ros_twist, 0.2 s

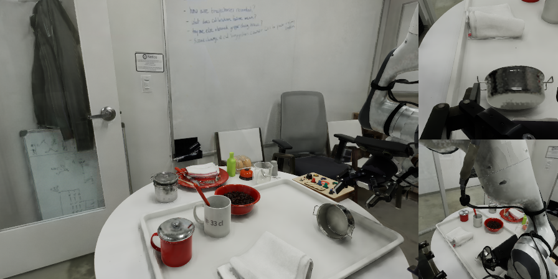R 439 -146 116, 4 86 -50, 100 -7 -3, 84. Camera 127 475 446, 86 -45 -25, -47 -88 -1

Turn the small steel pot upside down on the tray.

twist: {linear: {x: 0.002, y: 0.002, z: 0.000}, angular: {x: 0.02, y: -0.01, z: -0.01}}
gripper: {position: 0.084}
